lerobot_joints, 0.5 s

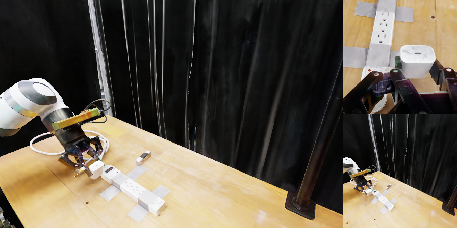R joints 74 48 -45 -129 -12 143 -52, 460 65 96, 7 -71 -70, -99 -11 1, 42. Camera 229 -410 510, 73 54 -42, 59 -80 1
{"j1.pos": 73.7, "j2.pos": 48.1, "j3.pos": -44.7, "j4.pos": -129.4, "j5.pos": -11.7, "j6.pos": 142.6, "j7.pos": -52.2, "grip.pos": 48}

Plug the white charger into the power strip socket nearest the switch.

{"j1.pos": 73.4, "j2.pos": 59.4, "j3.pos": -44.1, "j4.pos": -117.1, "j5.pos": -10.9, "j6.pos": 127.7, "j7.pos": -47.1, "grip.pos": 3}
